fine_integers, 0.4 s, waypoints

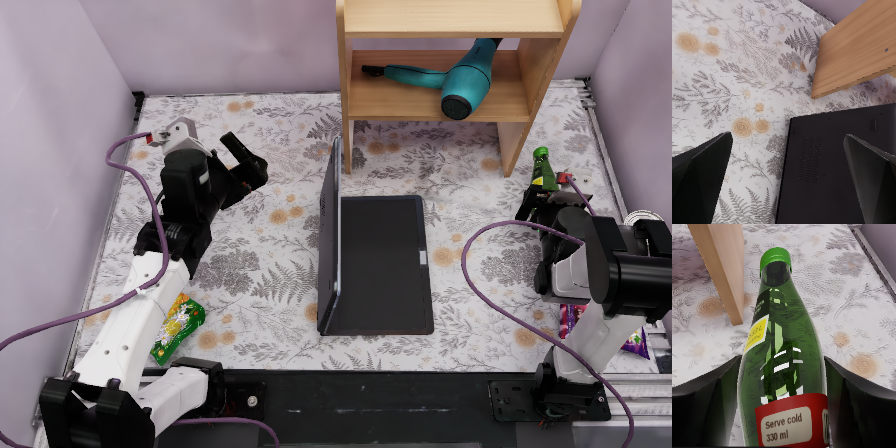R 397 -356 65, 98 -15 -16, -16 -99 -3, 61. L 353 236 233, 91 -9 -41, 14 -85 51, 90. Camera -171 24 959, 49 5 -87, 1 -100 -5
39687,-35634,6492,23174,-2118,19842,6141,35314,23596,23325,22959,5753,14470,9000

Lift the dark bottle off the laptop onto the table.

36151,-37593,4441,24408,-2760,17172,2095,35320,23596,23343,22953,5750,14475,9000
